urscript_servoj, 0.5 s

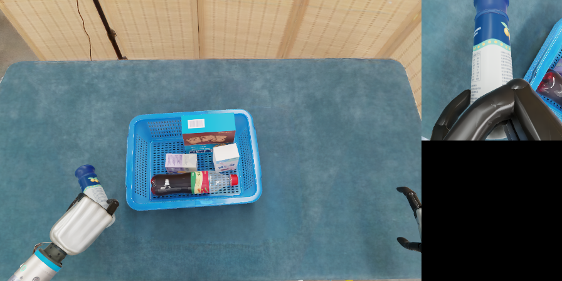R joints 3 -59 4 -98 -88 83 -12, 319 -436 187, 38 44 -82, 89 9 46, 102, tips -42 69 132, -47 155 128, -45 78 79, -57 79 65, -69 78 49. L joints -26 -68 7 -106 96 73 62, 328 253 138, 33 -2 -94, 59 -78 22, 47, tips 16 88 122, 34 129 137, 36 77 86, 48 79 70, 62 79 57. Camera 214 -17 842, 39 1 -92, 2 -100 0
servoj([0.0483, -1.0303, 0.0721, -1.7065, -1.5316, 1.4420, -0.2106]) # right
rq_move(0) # right
set_thumb([-0.042, 0.069, 0.132]) # right
set_index([-0.047, 0.155, 0.128]) # right
set_middle([-0.045, 0.078, 0.079]) # right
set_ring([-0.057, 0.079, 0.065]) # right
set_little([-0.069, 0.078, 0.049]) # right
servoj([-0.4539, -1.1873, 0.1283, -1.8554, 1.6751, 1.2664, 1.0805]) # left
rq_move(136) # left
set_thumb([0.016, 0.088, 0.122]) # left
set_index([0.034, 0.129, 0.137]) # left
set_middle([0.036, 0.077, 0.086]) # left
set_ring([0.048, 0.079, 0.070]) # left
set_little([0.062, 0.079, 0.057]) # left

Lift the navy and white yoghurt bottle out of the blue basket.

servoj([-0.3059, -1.3498, 0.2038, -1.6944, 1.7510, 1.2861, 1.3831]) # left
rq_move(255) # left
set_thumb([0.016, 0.087, 0.123]) # left
